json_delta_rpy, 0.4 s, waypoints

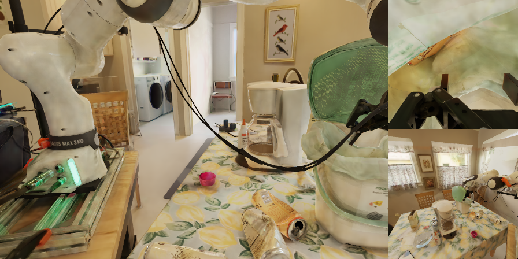R 696 -235 199, 4 52 -85, -75 58 32, 71. Camera 260 -633 383, 12 96 -27, 99 -14 -4

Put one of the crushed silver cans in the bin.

{"arm": {"position": {"x": -69.9, "y": -17.8, "z": 50.2}, "rotation": {"roll": -7.0, "pitch": 10.5, "yaw": -11.6}}}
